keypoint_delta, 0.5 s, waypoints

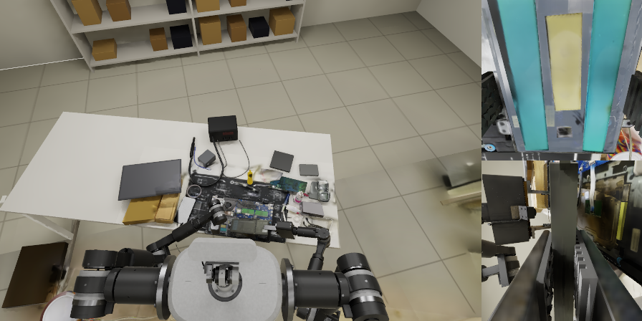R 130 1336 446, -93 30 20, 30 95 -5, 9. L -126 1392 482, 0 100 0, -13 0 -99, 72. Camera 1428, 0 84 54, 100 0 0

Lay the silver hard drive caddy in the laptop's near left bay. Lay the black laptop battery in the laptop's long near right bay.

R492518500506519498503503499 L497508500498501492500501508
